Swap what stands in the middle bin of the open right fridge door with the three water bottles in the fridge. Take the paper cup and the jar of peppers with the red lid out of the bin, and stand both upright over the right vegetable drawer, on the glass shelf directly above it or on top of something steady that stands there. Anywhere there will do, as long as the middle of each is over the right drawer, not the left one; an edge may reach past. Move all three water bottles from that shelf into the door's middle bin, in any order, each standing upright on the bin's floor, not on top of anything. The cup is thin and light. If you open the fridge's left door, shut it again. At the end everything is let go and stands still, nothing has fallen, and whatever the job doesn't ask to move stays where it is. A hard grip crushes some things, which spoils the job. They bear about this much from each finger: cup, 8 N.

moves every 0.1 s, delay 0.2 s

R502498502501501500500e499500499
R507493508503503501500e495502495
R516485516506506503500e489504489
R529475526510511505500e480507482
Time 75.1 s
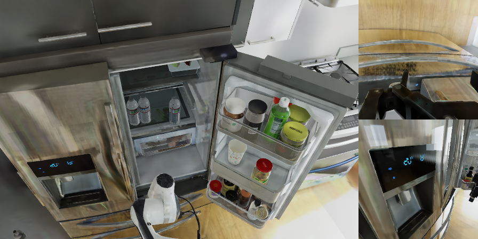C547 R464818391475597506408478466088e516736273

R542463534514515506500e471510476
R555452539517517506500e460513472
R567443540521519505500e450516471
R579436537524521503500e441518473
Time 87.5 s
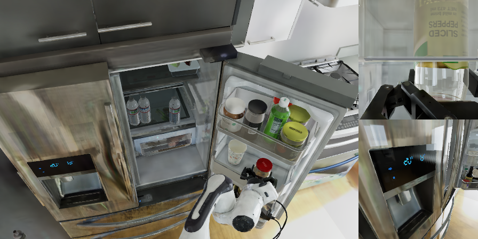C547 R589756415542536584411499545072e483731283

R504436517502505498490
R501436516503507497490
R501444513503508497490
R500451510503508498490
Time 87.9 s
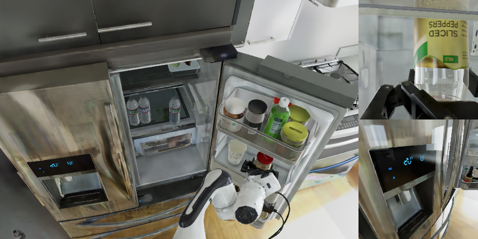C547 R588744418541536583411499545072e479731287

R503463507502506498490
R505471505502504498490
R505475503501503498490
R505477503
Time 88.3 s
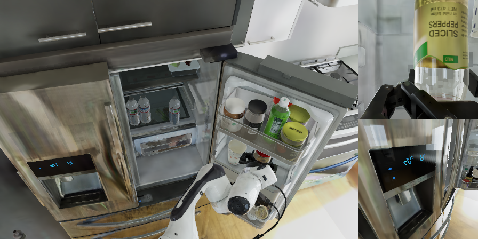C547 R586736420546535581413499550072e474731291

R505477504
R504477504
R503479505
R503486504
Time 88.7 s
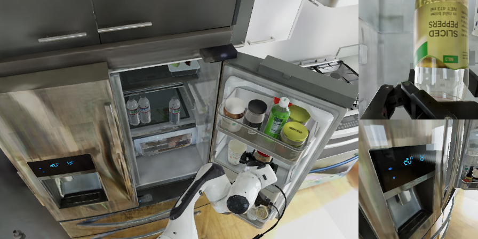C547 R587735419548535581414500551072e474731292

R504494504
R504500503
R503503502
R502503501
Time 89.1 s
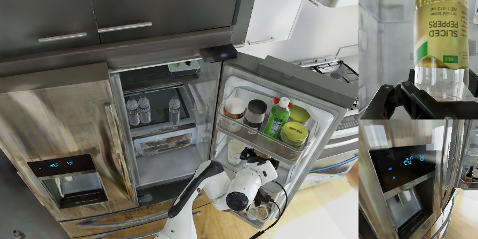C547 R587730420549533581414500552072e473731293

hold
hold
R499498499
R499498499
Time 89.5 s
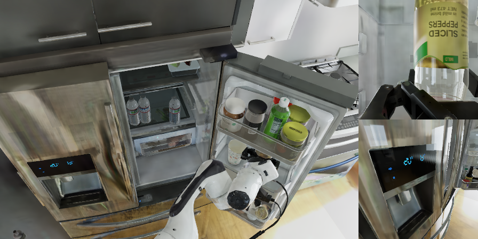C547 R588731421549534580414500552072e474730294

R499499499
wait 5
R490499496
R482498493501501500490
R468498490501502500490
R458501486500503500490
R451504482499504501490
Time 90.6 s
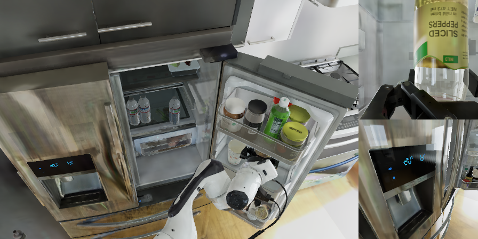C547 R586729421549533581414500552072e472731293

R449507480499504501490
R449509479
R451510479499502501490
R452511480499500501490
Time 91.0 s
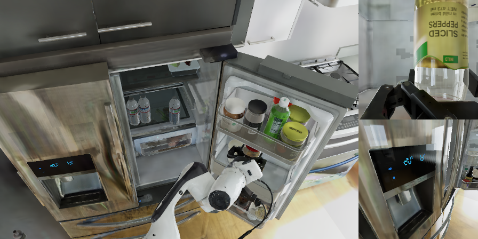C547 R572727419551531580415500553072e462737290

R454511481500499501490
R455512484500497501490
R454513487500495501490
R452515492501492501490
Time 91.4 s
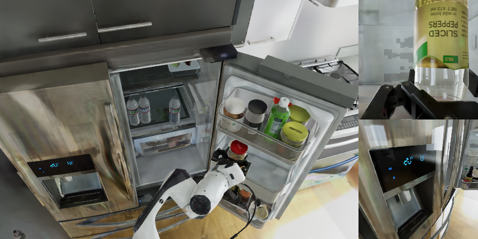C547 R557727416550531581415500552072e452746284

R450515496502489501490
R450518502503484502490
R451520506504480502490
R454521512503477501490
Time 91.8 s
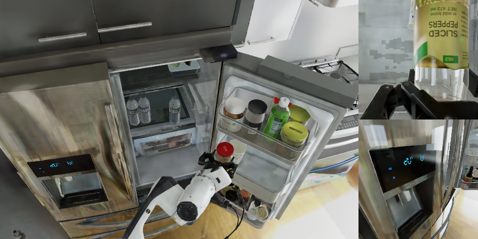C547 R545728414546530584412502547072e448753278

R459521516504475500490
R465520521504477500490
R468521527503478500490
R472521533502481500490
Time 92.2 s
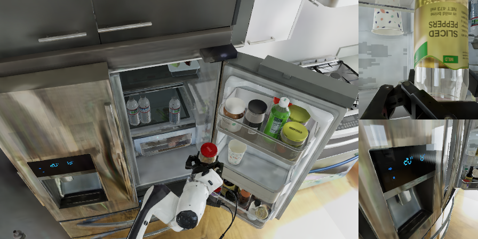C547 R528733418525528593403500526072e458754266

R474521537501483500490
R475520540501485500490
R475519542500486500490
R476516544500487499490
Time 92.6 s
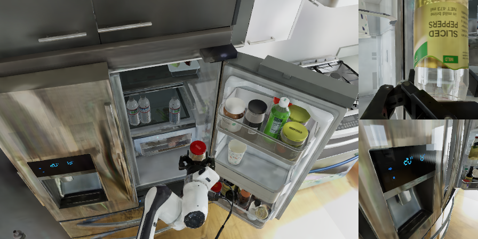C547 R517738425506527596400500506072e474749261

R476514546500487499490
R477512547500488500490
R477513549500489500490
R478513549500490500490
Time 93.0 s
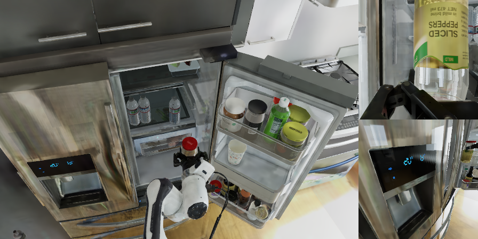C547 R509744435493527596400501493072e488740266

R478513550499491499490
R478513550499492499490
R478512551499493499490
R478512551499493499490
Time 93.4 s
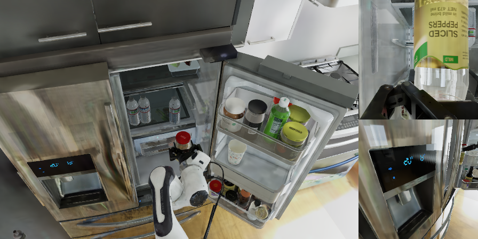C547 R502748447483529594402500482072e500732277

R477513551499493498490
R478513551499494498490
R477513551499494498490
R477513551499494499490
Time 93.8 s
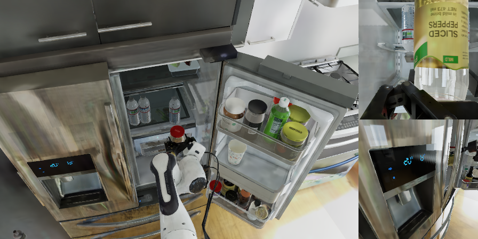C547 R495752459476531592403500475072e504727291

R476513551499494499490
R475513551499493499490
R474512551499493499490
R474512551500493500490
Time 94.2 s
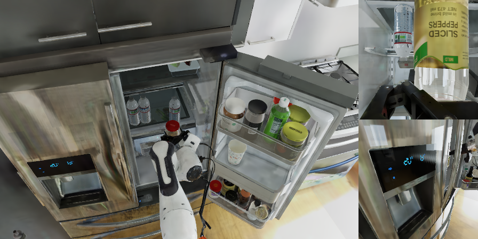C547 R489757472473533590404501471072e504724305

R474512551500494500490
R475513551500494500490
R476512549500495500490
R480508539500495500490
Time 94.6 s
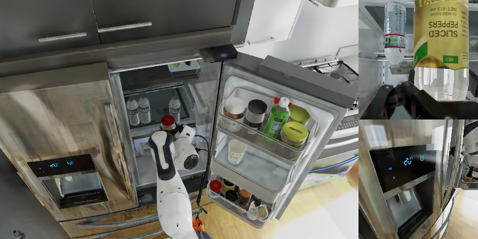C547 R483761484468535588406501466072e500724318

R482507534501496500490
R484505529501497501490
R485504525501497501490
R485503522501497501490
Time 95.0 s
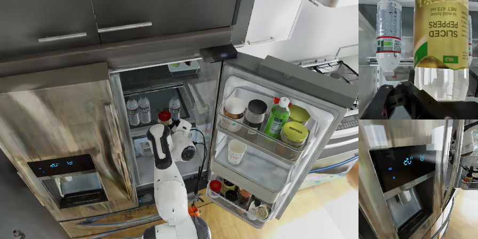C547 R479765494467537587407501464072e498725330

R486502519501497501490
R487502516501497501490
R487502514501497501490
R488502513
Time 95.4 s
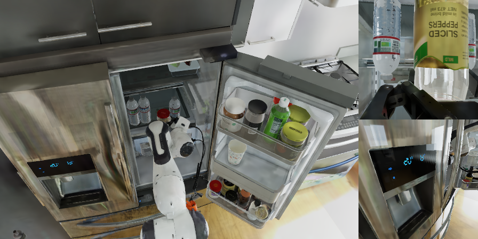C547 R477767500466537586407501463072e496727335

R488502512
R488502512
R488501510
R489500507
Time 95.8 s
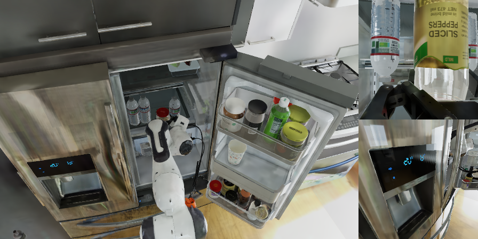C547 R476767503466537586407501463072e495727338

R489500505
R490499504
R490499503
R490499503
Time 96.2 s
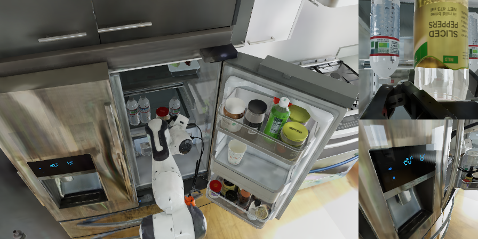C547 R476768504466537586407501463072e495728339

R492500502
R495500502
hold
hold
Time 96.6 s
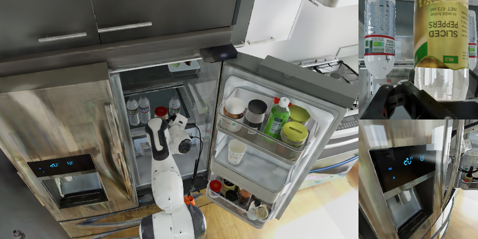C547 R474768505464536586408500461072e495728340

hold
hold
hold
hold
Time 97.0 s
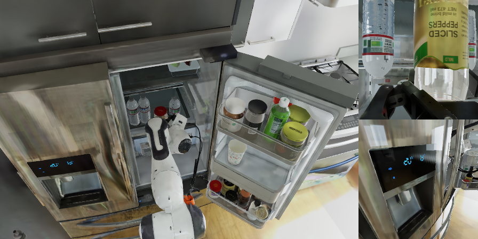C547 R473768505463536586408500461072e495728340

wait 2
R498503506
R496505513
R492509524
R490513534500502500490
R489516541500503500490
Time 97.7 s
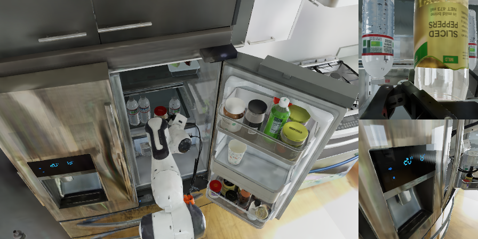C547 R473768506463536586408500460072e494729341

R489517546500505501490
R491517548501507501490
R494516547501510502490
R498510537501509502490
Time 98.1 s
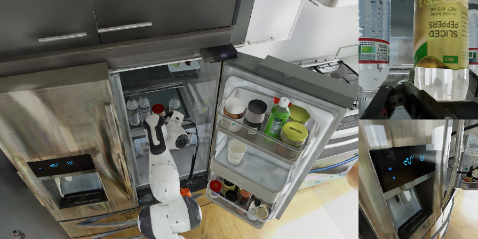C547 R469772514463536585408501460072e492732350

R500509532502510502490
R502508528502510502490
R504507525502510502490
R504505520502509502490
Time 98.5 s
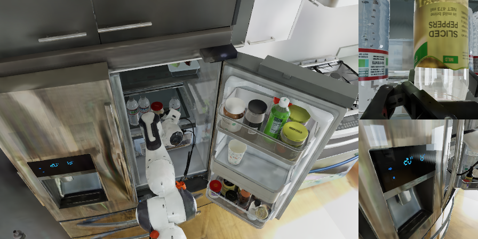C547 R467777524467536587407501464072e488739360

R504506515502508502490
R505506511501507502490
R505506509501506501490
R506505507501505500490
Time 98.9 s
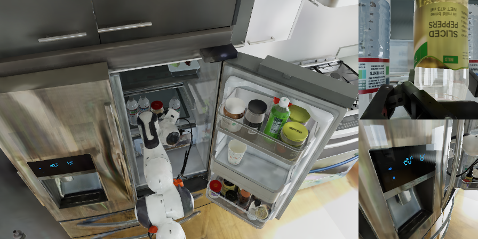C547 R466781530471535589405500469072e486743365

R506506506501504500490
R506506505501504500490
R506507504501504500490
R507505503501504499490
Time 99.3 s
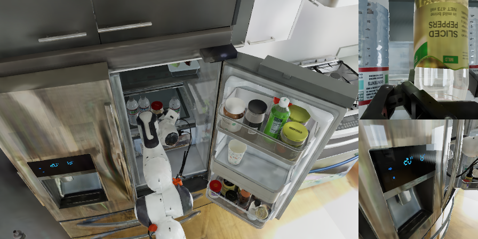C547 R466783531472534590404499471072e485745367

R508504503501504499490
R508504502501503499490
R508504502500503500490
R509504502500503500490
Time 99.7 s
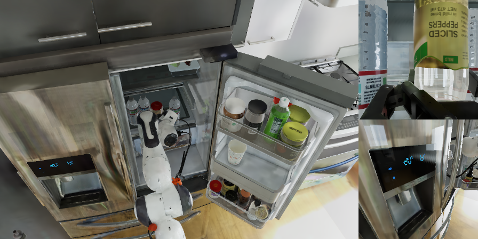C547 R465783532473534590404500471072e485746368

R509504502500503500490
R508504502
R506504501
R503504500
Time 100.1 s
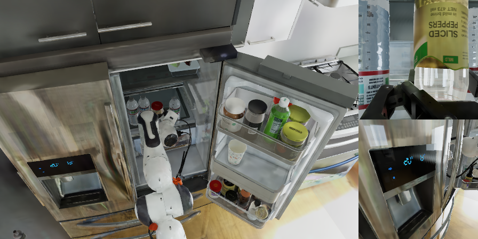C547 R466783532474533591404499472072e486746368

R501504500
R500504499
R500504499
R500504499
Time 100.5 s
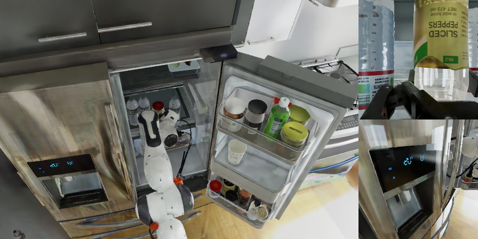C547 R468783532475533591403500474072e486746368

R500504499
R500504499
R500504499
R500504499
R500504499
R500504499
R500504499499500500514
R500504499499500500510
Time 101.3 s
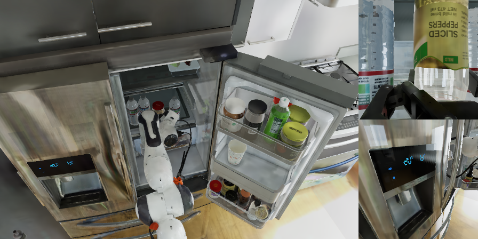C547 R468783532475533591403500474072e486746368

R500504499499500500510
R500502499
R500497499
R500494498
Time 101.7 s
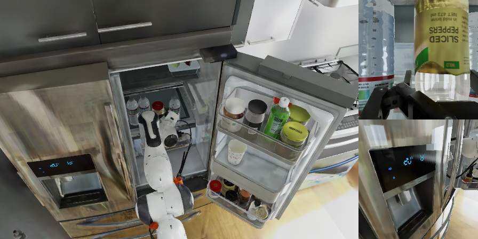C547 R468786532475534591403500474082e486747369

R500493498
R499494498
R499494498
R499496498
R499498499
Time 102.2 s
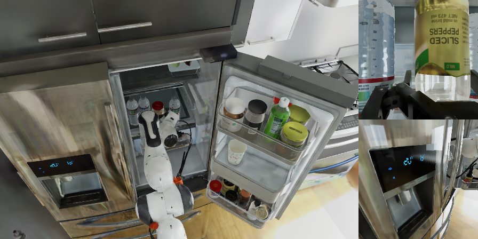C547 R468785532476533591403500474082e486747369

hold
R499502499
R499503499
R499503499
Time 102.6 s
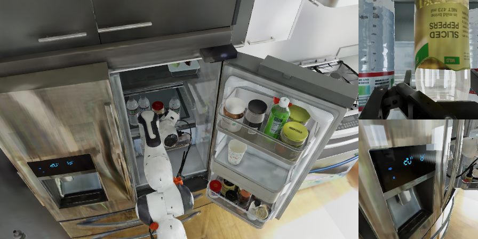C547 R468784532476533591403500474082e486747369

R499502499
R499502499
hold
hold
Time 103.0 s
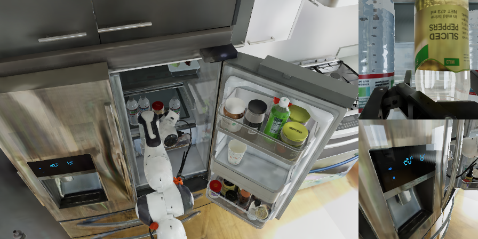C547 R468784532476533591403499474082e486746369

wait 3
R502496491
R504493483
R509487471500499499500
R513482462500497499500
R520477460498491498500
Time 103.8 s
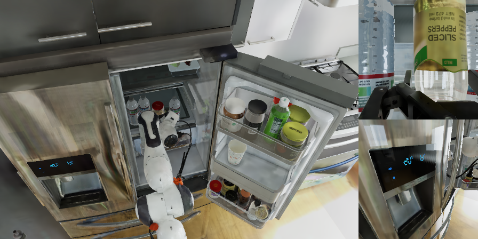C547 R468784531476534591403499474082e487745367

R525473461496486498500
R530472470498485500500
R534473478500488502500
R534473488504493503500
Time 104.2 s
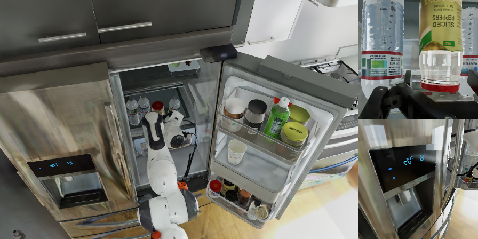C547 R474776522471535589405501468082e491738358

R531473497507497503500
R529472506511501503474
R528471512514505504474
R524472516514506503478
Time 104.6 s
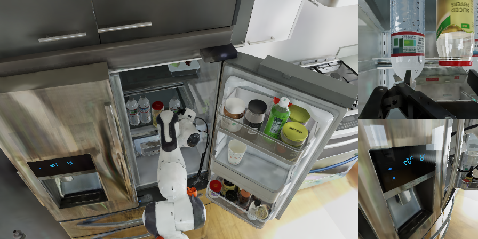C547 R486768519466532589406499465080e496733352

R521473518514507503489
R514480517510506501500
R508488515507504500500
R504493514504503499500
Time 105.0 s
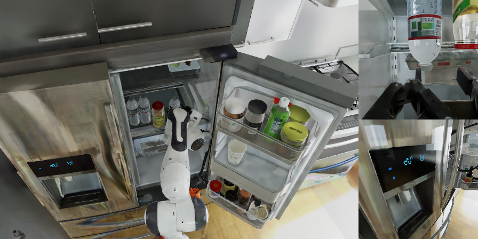C547 R493762520470520593405498470056e497733352

R502496514503502499500
R502496514503502498500
R502496514503502498500
R502496512503501499500
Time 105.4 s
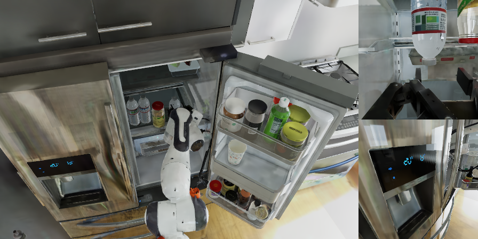C547 R494760520472518594404498472056e497733352

R502495509
R502495506
R501495502
R500496500
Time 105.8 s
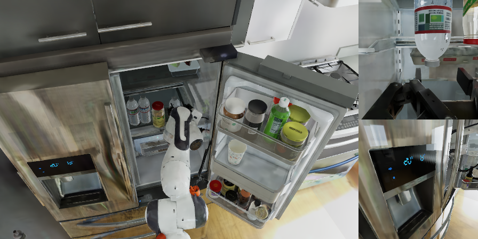C547 R494761523473516595404500472056e497735354

R499498498
R499500498
R499501497
R499501497
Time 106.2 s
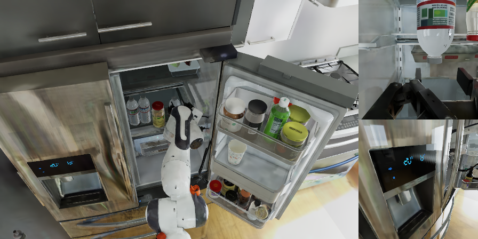C547 R495759524473515595404500473056e498735355

R499501497
R499501497
R500501497
R500501497
R500501497
R498503506
R496504514
R494505521
R493505527
R494504529
R495503528
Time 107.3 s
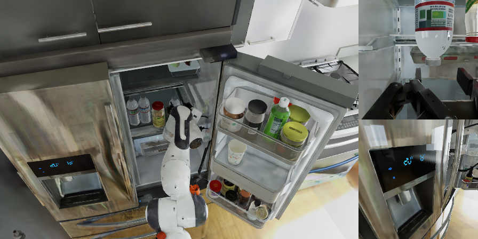C547 R494760525472515595404500472056e497736357

R497501523
R497500521
R497499519
R496499519
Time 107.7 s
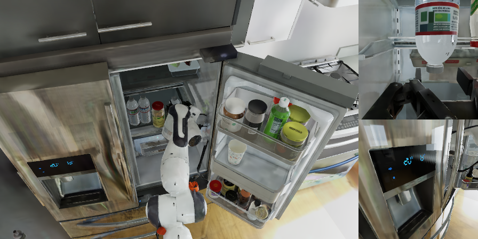C547 R493762530472515595404500472056e497739361

R495499519
R495500519
R495500516
R496499513
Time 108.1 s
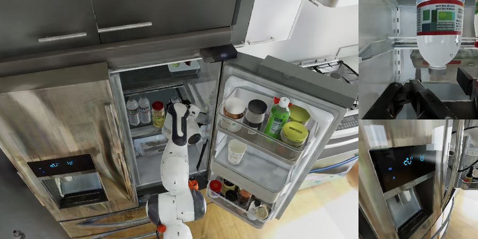C547 R492762533472515595404500472056e497741364

R497499511
R497498510
R497498509
R497499508
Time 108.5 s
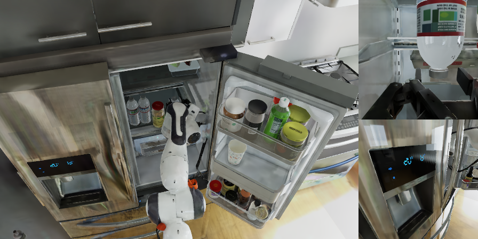C547 R492762534472515595404500472056e497742365

R497499507
R499500506
R500500504
R502500502
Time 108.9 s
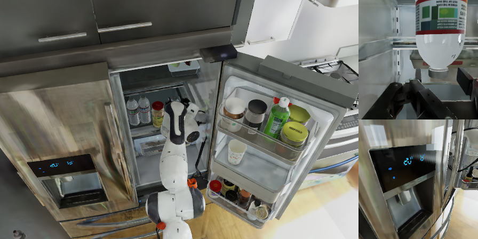C547 R491762536473515595404500472056e496743367

R502500500
R501499499
R500499498
R499500498
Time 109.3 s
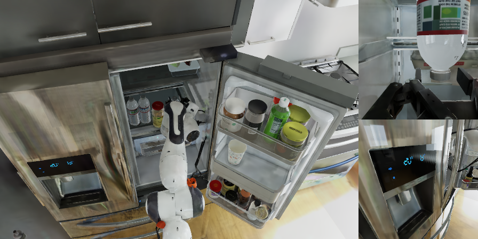C547 R491762537473515595404500473056e496744368

R499500498
R500500498
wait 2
R500500498
R499500498
R499500498500500500460
R499500498500500500460
R500500498500500500460
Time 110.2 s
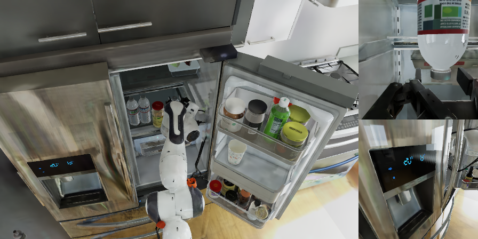C547 R491762537473515595404500473054e496744368

R500500498500500500460
R500500498500500500469
R500500498500500500472
R500500498500500500472
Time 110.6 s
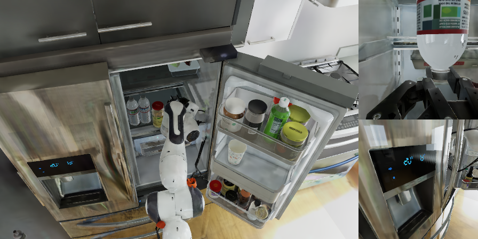C547 R491762537473515595404500473028e496744368

R500500498500500500472
hold
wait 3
R500494499
R500487499
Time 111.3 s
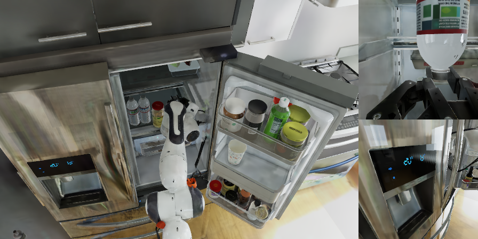C547 R491762537473515595404500473028e496744367

R500482500
R500477500
R500477501
R499478501
